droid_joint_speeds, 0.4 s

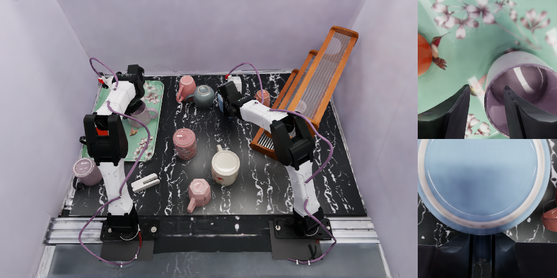R joints 31 126 95 -18 19 21, 496 -70 47, 70 1 -72, 4 -100 2, 16. L joints -1 123 105 -57 -37 -54, 454 367 93, 23 59 -78, 87 -49 -12, 40. Camera -179 20 953, 50 1 -86, 0 -100 -1

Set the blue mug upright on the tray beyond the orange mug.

[-0.01, -0.37, -0.14, -0.03, -0.13, 0.18, 1.00, 0.02, -0.10, 0.22, -0.25, 0.39, 0.00, 0.35]
